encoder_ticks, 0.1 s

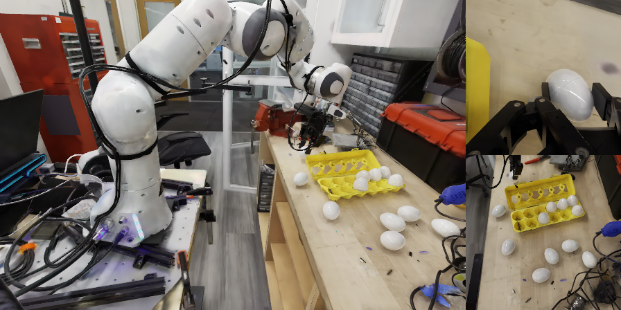R joints 24 48 12 -77 -4 110 20, 549 381 55, -27 -6 -96, -26 97 1, 48. Camera 226 -481 478, 2 88 -47, 100 -1 2
2320,2599,2188,1175,1997,3305,2273,48

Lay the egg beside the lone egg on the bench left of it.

2326,2618,2181,1190,1992,3325,2286,64
